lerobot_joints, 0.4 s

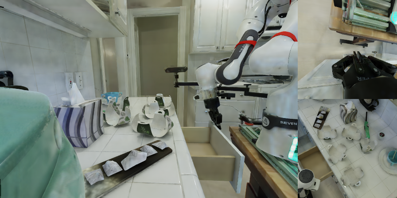R joints -140 28 74 -162 -61 137 -10, 142 -217 125, -26 13 -96, -3 99 14, 12. Camera 428 550 450, 11 -97 -21, -99 -11 -2
{"j1.pos": -140.1, "j2.pos": 27.9, "j3.pos": 74.1, "j4.pos": -162.1, "j5.pos": -61.2, "j6.pos": 136.6, "j7.pos": -10.2, "grip.pos": 13}

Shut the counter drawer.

{"j1.pos": -139.5, "j2.pos": 30.0, "j3.pos": 70.8, "j4.pos": -162.5, "j5.pos": -65.8, "j6.pos": 146.0, "j7.pos": -8.2, "grip.pos": 13}
